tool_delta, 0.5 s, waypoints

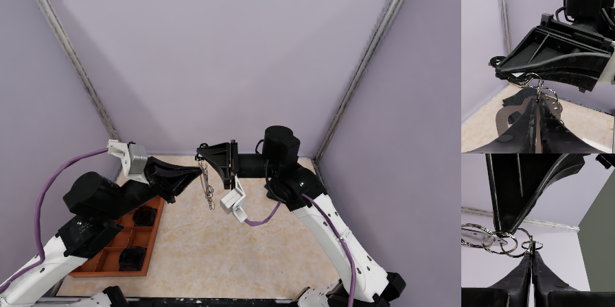R -64 333 327, -100 1 -1, -1 -98 -20, 4. L -77 353 293, 85 -30 44, 46 -1 -89, 2. Camera 857, 1 71 70, 100 -2 0

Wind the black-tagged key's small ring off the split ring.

R495499497500499499496 L505503495497555499498
